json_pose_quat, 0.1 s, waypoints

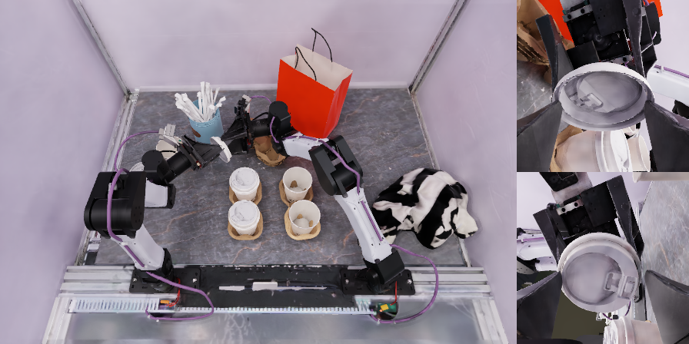R 385 137 150, -23 97 6, 7 7 -99, 85. L 357 161 155, 68 -73 2, -35 -30 89, 79. Camera -172 4 953, 49 3 -87, 1 -100 -3
{"right": {"position": [0.385, 0.137, 0.150], "rotation": [0.725, -0.678, -0.108, 0.053], "gripper": 0.085}, "left": {"position": [0.357, 0.161, 0.155], "rotation": [0.585, 0.693, 0.097, 0.410], "gripper": 0.079}}

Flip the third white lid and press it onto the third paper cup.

{"right": {"position": [0.380, 0.136, 0.154], "rotation": [0.725, -0.677, -0.114, 0.046], "gripper": 0.086}, "left": {"position": [0.356, 0.161, 0.155], "rotation": [0.580, 0.696, 0.096, 0.412], "gripper": 0.082}}
